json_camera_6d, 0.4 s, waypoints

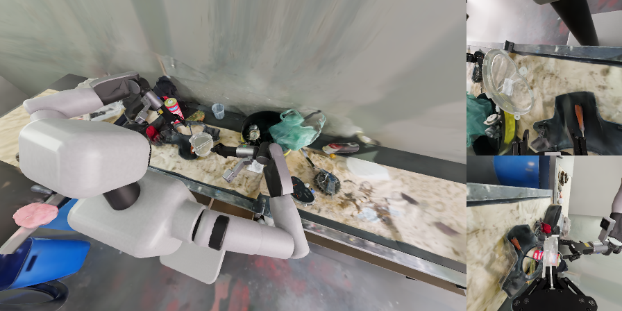R -97 -26 706, -87 -9 48, -34 -59 -73, 2. L -295 -155 814, 55 65 52, -82 31 49, 69. Camera 850, 0 -53 -85
{"right": {"position": [-0.097, -0.026, 0.706], "rotation": [-0.353, 0.799, -0.486, -0.343, -0.594, -0.727], "gripper": 0.002}, "left": {"position": [-0.295, -0.155, 0.814], "rotation": [-0.156, 0.697, -0.700, -0.818, 0.306, 0.487], "gripper": 0.069}}

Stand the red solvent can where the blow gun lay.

{"right": {"position": [-0.060, -0.008, 0.706], "rotation": [-0.448, 0.632, -0.632, -0.085, -0.734, -0.674], "gripper": 0.000}, "left": {"position": [-0.333, -0.195, 0.842], "rotation": [0.158, 0.503, -0.850, -0.681, 0.678, 0.275], "gripper": 0.070}}
